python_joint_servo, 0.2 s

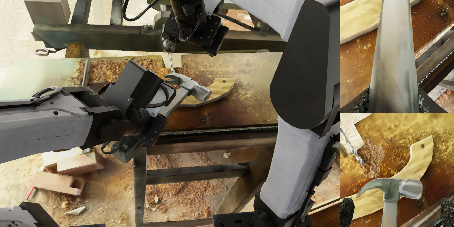R joints 25 107 101 -72 23 55, 384 -110 193, 33 -27 -90, -55 -83 4, 84. L joints -44 77 38 -15 -6 -2, 246 3 82, 48 -33 -81, -63 -77 -6, 38. Camera -68 3 569, 57 -7 -82, -8 -100 3
right.servo_j([0.434, 1.864, 1.766, -1.256, 0.393, 0.962])
right.gripper.move(0.084)
left.servo_j([-0.768, 1.340, 0.659, -0.269, -0.098, -0.040])
left.gripper.move(0.038)

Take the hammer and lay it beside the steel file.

right.servo_j([0.427, 1.867, 1.764, -1.267, 0.373, 0.962])
right.gripper.move(0.085)
left.servo_j([-0.771, 1.279, 0.702, -0.119, -0.124, -0.054])
left.gripper.move(0.000)
